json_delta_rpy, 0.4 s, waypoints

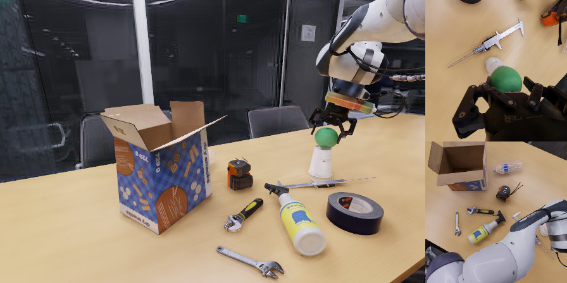R 651 -265 142, 20 17 -96, 72 64 26, 89. Camera 65 438 400, 88 -37 -30, -39 -92 -2

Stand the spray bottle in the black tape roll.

{"arm": {"position": {"x": -26.3, "y": 15.8, "z": 50.6}, "rotation": {"roll": 1.6, "pitch": 6.3, "yaw": 3.9}}}
